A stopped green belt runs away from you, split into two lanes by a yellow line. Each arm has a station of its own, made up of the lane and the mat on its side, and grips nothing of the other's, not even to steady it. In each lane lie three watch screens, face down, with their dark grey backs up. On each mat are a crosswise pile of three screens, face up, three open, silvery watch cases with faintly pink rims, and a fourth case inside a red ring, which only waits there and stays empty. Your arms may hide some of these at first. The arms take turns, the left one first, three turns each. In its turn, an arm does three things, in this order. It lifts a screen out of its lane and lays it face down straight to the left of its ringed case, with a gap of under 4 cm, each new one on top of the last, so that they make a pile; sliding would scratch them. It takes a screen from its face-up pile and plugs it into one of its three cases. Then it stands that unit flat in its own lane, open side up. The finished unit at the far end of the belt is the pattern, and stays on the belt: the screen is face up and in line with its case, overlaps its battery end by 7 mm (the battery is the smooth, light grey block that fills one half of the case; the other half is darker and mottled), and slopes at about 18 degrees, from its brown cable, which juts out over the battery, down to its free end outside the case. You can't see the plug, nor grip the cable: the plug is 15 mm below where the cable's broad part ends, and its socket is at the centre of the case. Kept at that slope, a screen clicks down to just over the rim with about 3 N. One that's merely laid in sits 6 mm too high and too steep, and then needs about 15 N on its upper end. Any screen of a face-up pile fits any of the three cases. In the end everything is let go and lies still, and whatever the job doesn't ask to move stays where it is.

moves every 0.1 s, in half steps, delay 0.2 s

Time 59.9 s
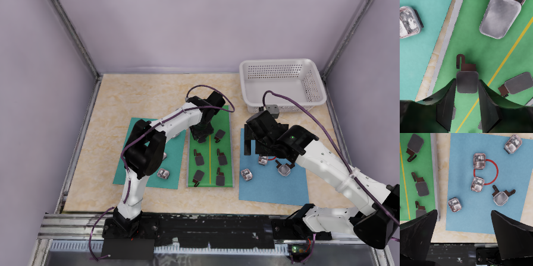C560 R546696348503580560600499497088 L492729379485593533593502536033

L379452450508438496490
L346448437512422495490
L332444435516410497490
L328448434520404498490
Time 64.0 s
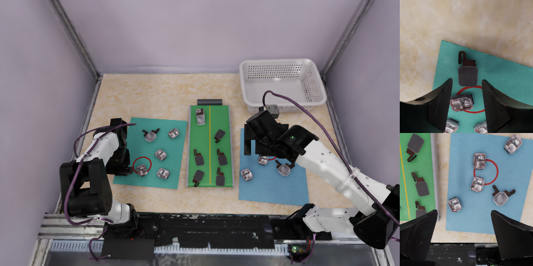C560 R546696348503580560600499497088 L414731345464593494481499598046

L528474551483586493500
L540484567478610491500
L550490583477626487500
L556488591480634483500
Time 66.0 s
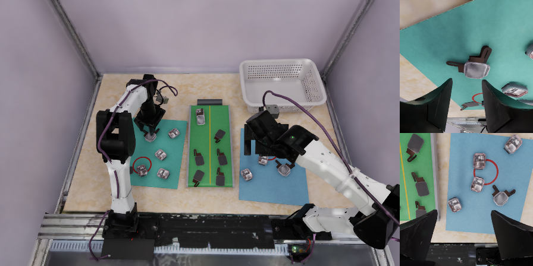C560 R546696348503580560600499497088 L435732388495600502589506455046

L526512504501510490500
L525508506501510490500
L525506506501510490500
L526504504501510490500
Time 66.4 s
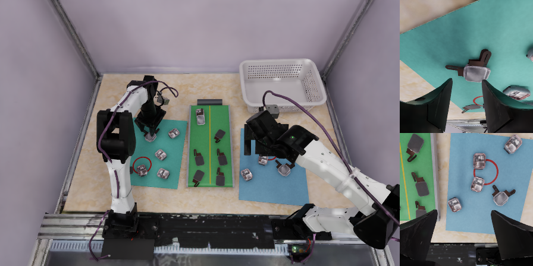C560 R546696348503580560600499497088 L436733388495600503588505454046

L526502504501510490500
L526502504501510490500
L524500503500510492500
L518500503500506494500
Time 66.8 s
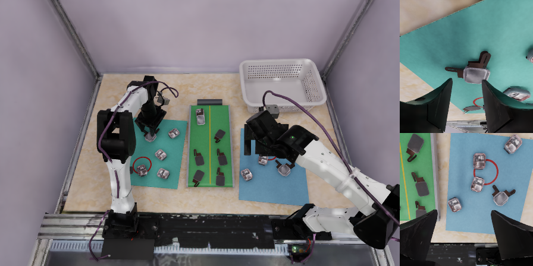C560 R546696348503580560600499497088 L436734389496600503588505453046

L510500501
L503498503
L499496504
L499496504
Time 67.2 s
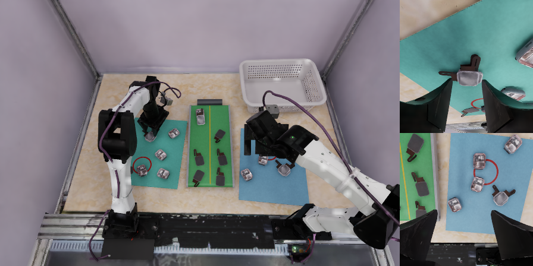C560 R546696348503580560600499497088 L439734389500600502586502450046

L497496503
L497496503
L497496503
L497496503
L497496503
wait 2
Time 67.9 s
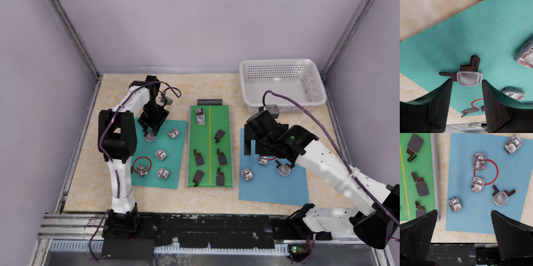C560 R546696348503580560600499497088 L439734389500600503586502450046

L497500497
L497502495
L497502497
L499502497
hold
L499506496
L499510496
L499514496498500499500
L500518494496500501500
L500520494
L500520494
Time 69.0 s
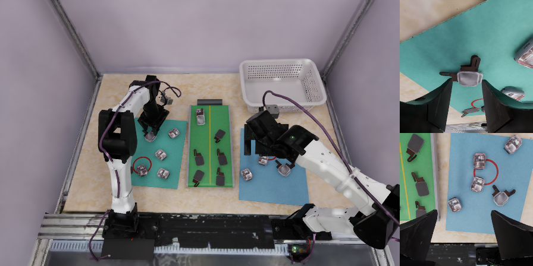C560 R546696348503580560600499497088 L439734389500600503586501450046

L499514496
L499508497
L499508497
L499508497
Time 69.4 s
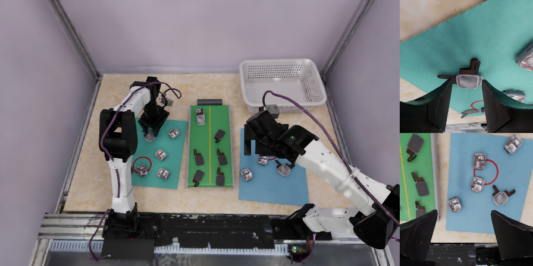C560 R546696348503580560600499497088 L439736389500600501586501450046

L499508497
L501506498
hold
hold
hold
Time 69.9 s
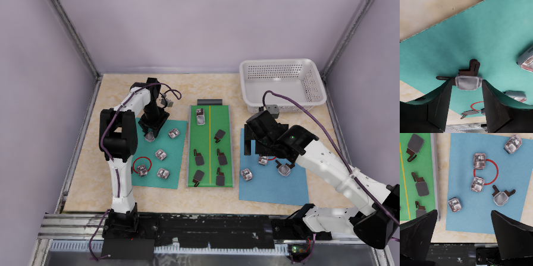C560 R546696348503580560600499497088 L439737388500600501586501450046

hold
hold
L501498498500500500490
L501498498500500500490
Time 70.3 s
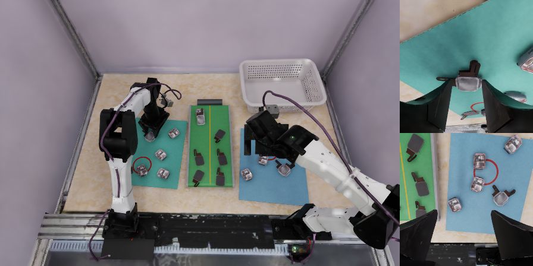C560 R546696348503580560600499497088 L439737389500600501586501450046

L501498498500500500493
hold
L498500499
hold
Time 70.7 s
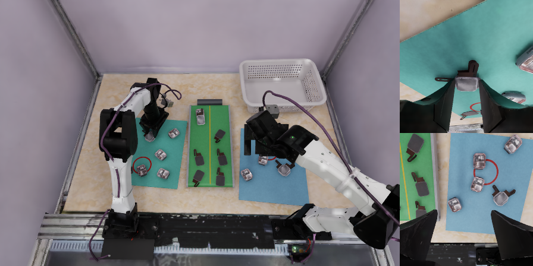C560 R546696348503580560600499497088 L439737388500600501586500450037

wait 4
L498500499500500500482
L498500499500500500482
L498500499500500500486
L498502499500500500486
L500492500500500500486
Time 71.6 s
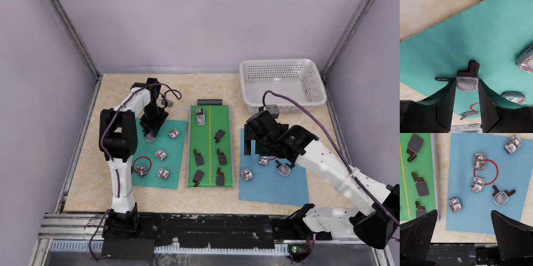C560 R546696348503580560600499497088 L439737388500600501586500450033

L500482500
L500460500
L500440500
L504420501503502499490
L508408502505504497490
L533416496516518490490
L555422490526530483490
L586436485538548472490
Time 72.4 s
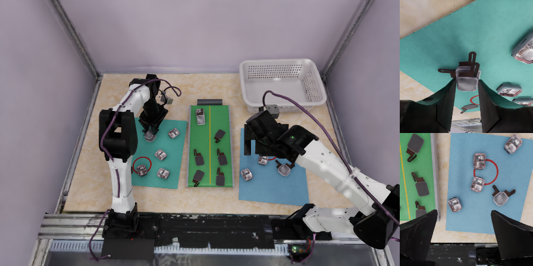C560 R546696348503580560600499497088 L440731389500600500586500449033

L612452489549560463490
L610474503548558460490
L597488518545550464490
L570494532536534471490
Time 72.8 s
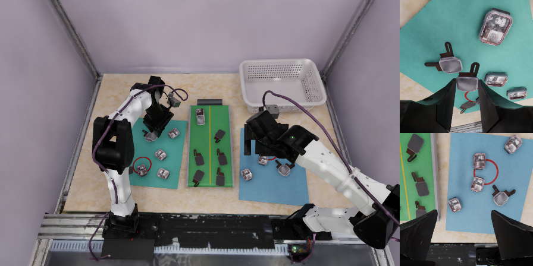C560 R546696348503580560600499497088 L450726381512599512573499432033

L546500533527522479490
L532496531519514485490
L527492527517512486490
L524488522514510490490
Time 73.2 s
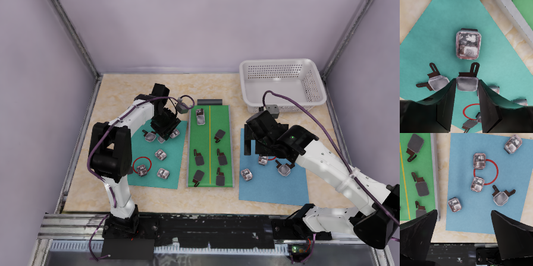C560 R546696348503580560600499497088 L456730382521596519565501424033

L522492515511508491490
L521488513509506490490
L519486512509506492490
L519484512507506492490
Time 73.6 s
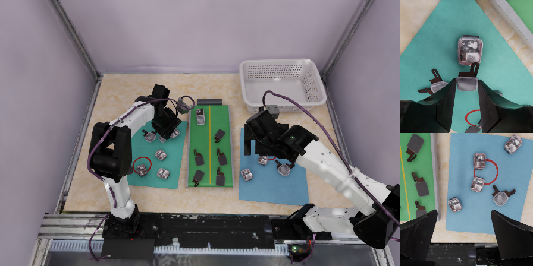C560 R546696348503580560600499497088 L456731383522595521564502423033

L519482512507506492490
L520482510507506492490
L520482510507506492490
L518482510507506492490
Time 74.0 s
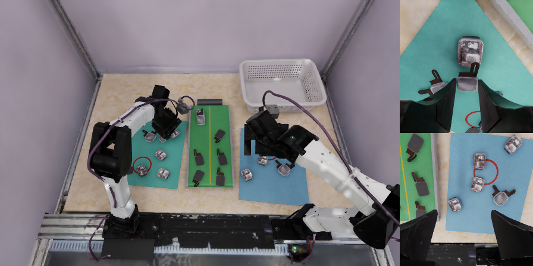C560 R546696348503580560600499497088 L457731383523595522564502423033

L516484509506506494490
L510484509506504495490
L506486508
L502486507
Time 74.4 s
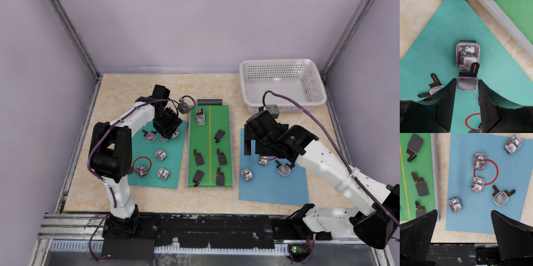C560 R546696348503580560600499497088 L458731384526594522562501422033

L500488506
L500492506
L501496504
hold
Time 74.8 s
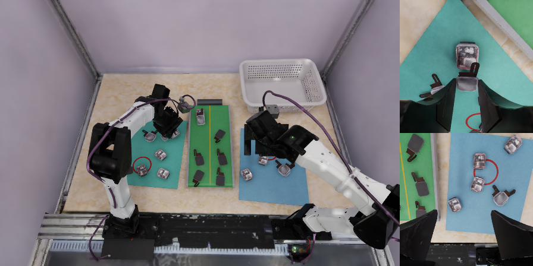C560 R546696348503580560600499497088 L459729384527593523562502421033

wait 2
L500514500497500503490
L500524500495500503490
L500526500495500503490
L499534497492500504490
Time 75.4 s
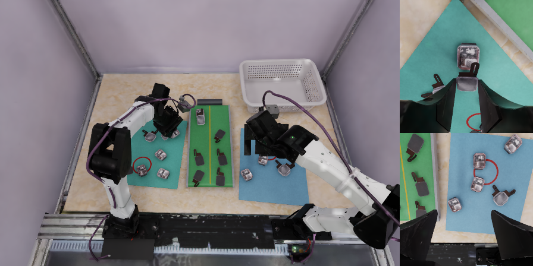C560 R546696348503580560600499497088 L459729385527593524562502421033

L497542497491500503490
L497548497490500505490
L495550494488500505490
L495548494488500505490
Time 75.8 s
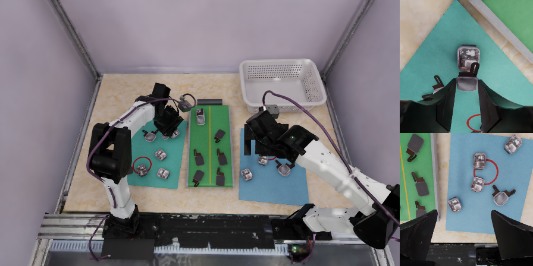C560 R546696348503580560600499497088 L460729385527593524561502421033

L495548494490500505490
L497546497490500505490
L495540496490500505490
L495538494492500504490
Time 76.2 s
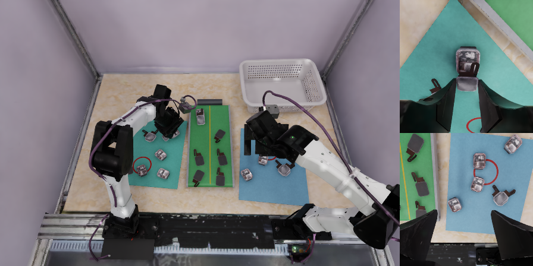C560 R546696348503580560600499497088 L460732385527594522561501421033

L495534494492500504490
L495532494492500504490
L494532492492500504490
L494532492492500504490
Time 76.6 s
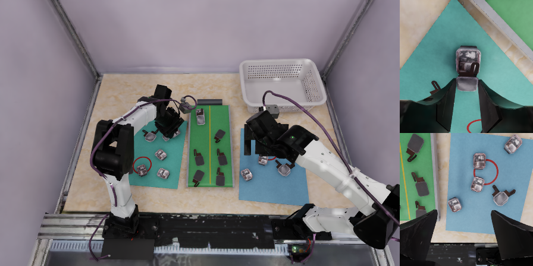C560 R546696348503580560600499497088 L460733386527594522561501421033

L494530492492500504490
L494526492492500504490
L494524492492500504490
L494528492492500504490
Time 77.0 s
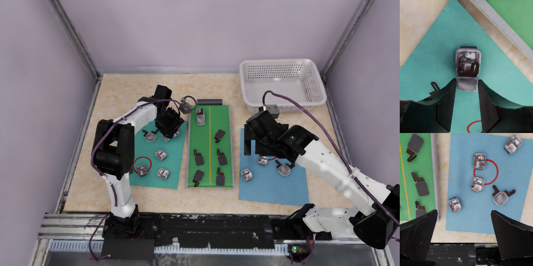C560 R546696348503580560600499497088 L460734386527594522561501421033

L494534492492500504490
L494534492492500504490
L494532492492500504490
L494532492492498504490
L494530492492498504490
L494530492492498504490
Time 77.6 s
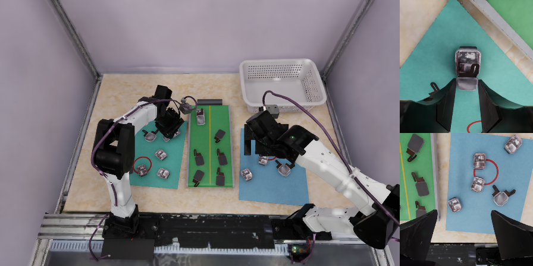C560 R546696348503580560600499497088 L460734386527594521561500421033

L494530492492498504490
L494530492492498504490
L494530492492500504490
L494534492492498504490
L494538492492498504490
L494536492492498504490
L494534492492498504490
L494534492492498504490
L494534494492498504490
L494534492492498504490
L494534492492498504490
L496534492492498504490
L494534492492498504490
L494540492492498504490
L496546492492498506490
L496552492490498505490
L494558494490498505490
L494558492490498505490
L494558492490498505490
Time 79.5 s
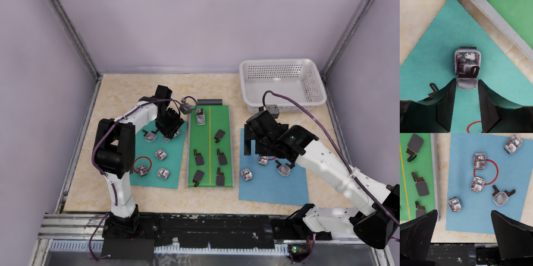C560 R546696348503580560600499497088 L460735386526594520561500421033

L494558492490498505490
L494558492490498505490
L495558490492498506490
L495558490492498506490
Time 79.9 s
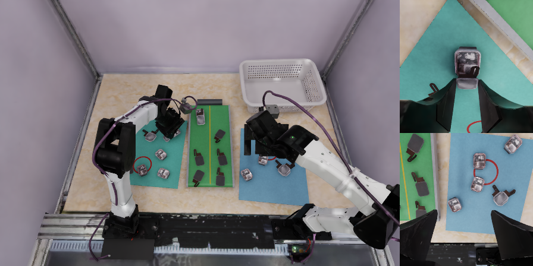C560 R546696348503580560600499497088 L460735386526594520561499421033

L493558489492498506490
L493558489492498506490
L493558489492498506490
L495564490490498505490
L495570490490498505490
L495572490490498505490
L495572490490498505490
L495572490490498505490
L495572490490498505490
L495572490490498505490
L495572490490498505490
L495572490490498505490
L495572490490498505490
L495572490490498505490
L493576489490498505490
L495580490487498507490
L495580490487498507490
L493580489487498507490
L493580489490498505490
L493580487490498505490
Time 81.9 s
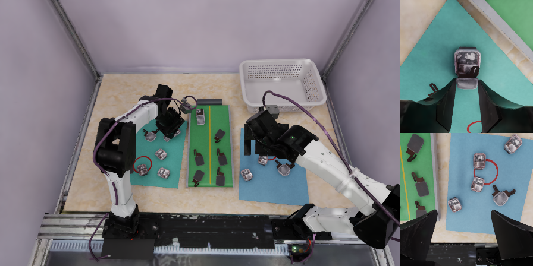C560 R546696348503580560600499497088 L460735386526595519561499421033

L493580487490498505490
L492580487490498505490
L492580487490498505490
L493580487490498505490
L485590468479498512490
L477596453472498516490
L472602441466498521490
L472602441467498519490
L469606432462498520490
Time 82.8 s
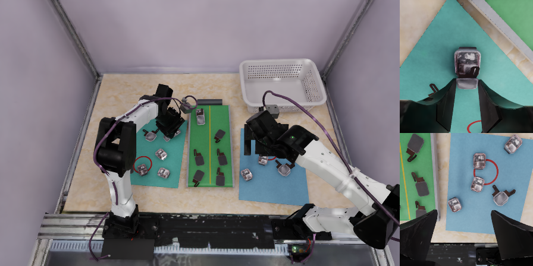C560 R546696348503580560600499497088 L460735386526595518561499421033

L465608424460496521490
L463612417457496524490
L462610415457496524490
L459610410454496526490
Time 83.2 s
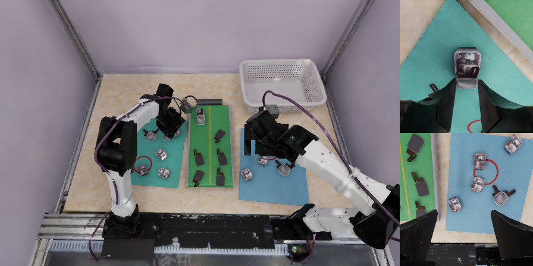C560 R546696348503580560600499497088 L460735386525595517561498421033

L459608410455496524490
L459608410457496524490
L460606412457496522490
L457608409455496524490
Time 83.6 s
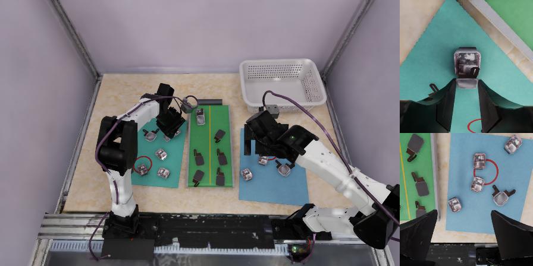C560 R546696348503580560600499497088 L460735386524596516561498420033

L457608409455496524490
L459608410457496524490
L459608410457496524490
L459608410457496524490
L459608410457496524490
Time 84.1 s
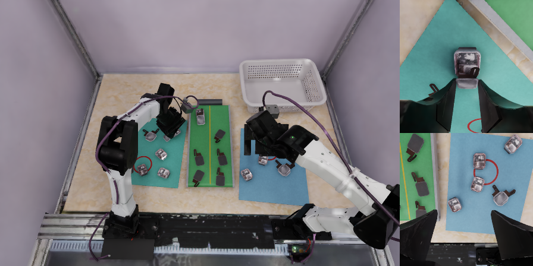C560 R546696348503580560600499497088 L460735386524596516560498420033

L457606409457496522490
L459608410456496522490
L457608409456496522490
L459608410456496522490
L459608410456496522490
L459608410456496522490
L459606410457496522490
L459606410457496522490
L500500500500500500490
hold
L496512492
L495514490
L494514492
L494512492488500511490
L496508492483500520490
L496508492477500526490
L495506490475498532490
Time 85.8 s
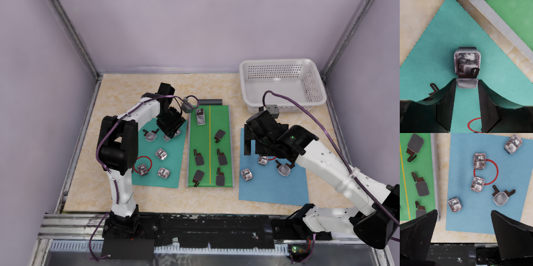C560 R546696348503580560600499497088 L460735386522596515560498420033

L492508485480496525490
L488510479484496518490
L486512479488494511490
L488512479489494509490
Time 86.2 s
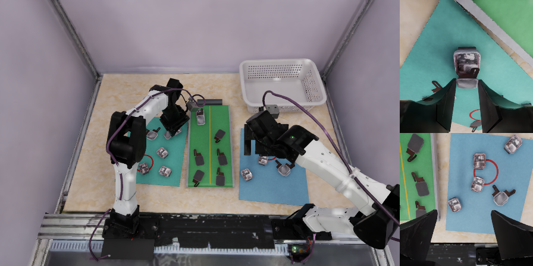C560 R546696348503580560600499497088 L461734388512599507559499419033

L486512479489494509490
L488512479489494507490
L488512479489494507490
L489510482492496506490
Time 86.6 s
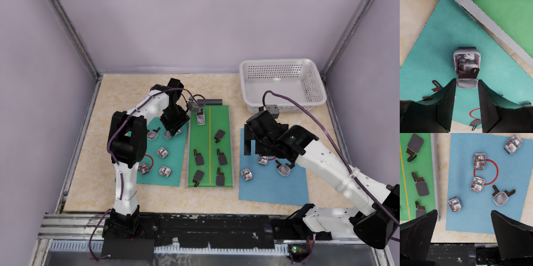C560 R546696348503580560600499497088 L461734388511599507559499419033

L491510482492498506490
L491510482492498504490
L491510482492500504490
L491510482492500504490
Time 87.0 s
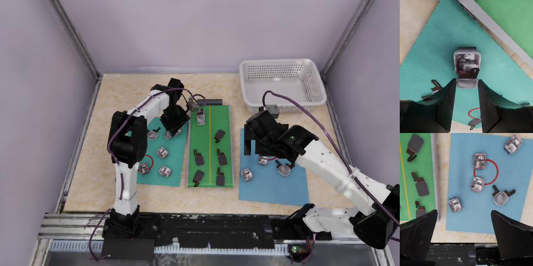C560 R546696348503580560600499497088 L461734388510599507560499420033

L491510482492500504490
L489516482492500504490
L489522482492500504490
L489522482492500504490
L488528479492500504490
L488532477492500504490
L488532477492500504490
L486532477492500504490
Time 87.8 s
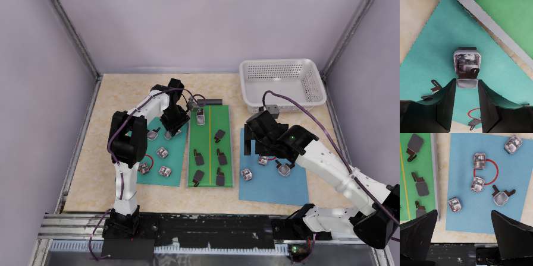C560 R546696348503580560600499497088 L461735388510599507561499420033

L486530477492500504490
L486530477491500503490
L488530477491500503490
L488530477490500505490
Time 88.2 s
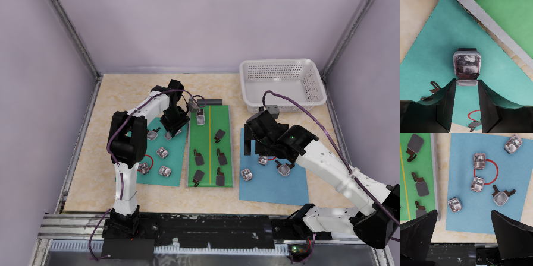C560 R546696348503580560600499497088 L461735388511599508561500420033

L488530477490500505490
L488530477490500505490
L488530477491500503490
L486530477491500503490
L488530477491500503490
L487544473488500505490
L486556471488500505490
L486560471488500505490
L486566471487500507490
L485572468486500506490
L485578466486500506490
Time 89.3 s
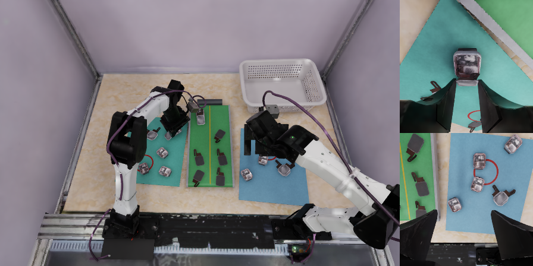C560 R546696348503580560600499497088 L461735388510599509561501421033

L486584464484500505490
L486586464484500505490
L484592464481500507490
L485596462481500507490
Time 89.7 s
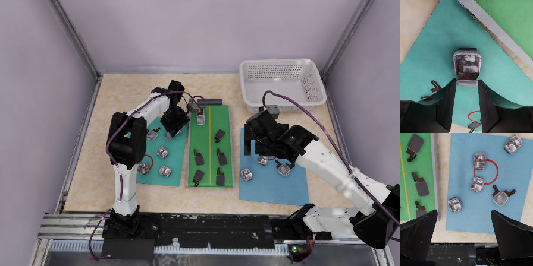C560 R546696348503580560600499497088 L461735388510599511561503421033

L483600461481502507490
L483600461479502506490
L483600461479502506490
L483598461479502506490
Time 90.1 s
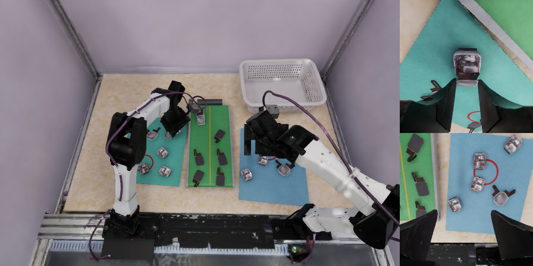C560 R546696348503580560600499497088 L461735388509599512561504421033

L483596461479502506490
L483598461479502506490
L483600461477502506490
L483598461477502506490
L483598461477502506490
L485596462479502506490
L482596463477502507490
L482598463476502511490
L483600461473502513490
L485598462472502514490
L485600462472502514490
L485600462472502514490
